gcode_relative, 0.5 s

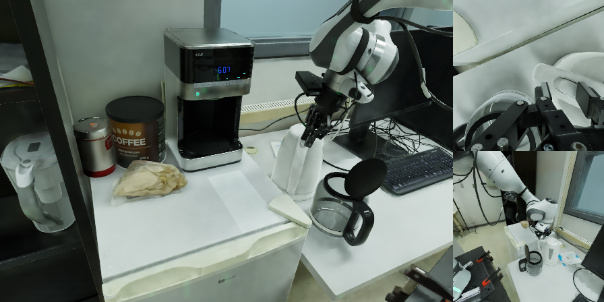R 593 -144 244, 15 20 -97, 82 -57 1, 34. Camera 163 500 657, 66 -53 -54, -59 -80 7

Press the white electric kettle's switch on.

G91 G1 X-29.2 Y-2.5 Z44.6 A6.0 B-2.5 C1.1 S34.1
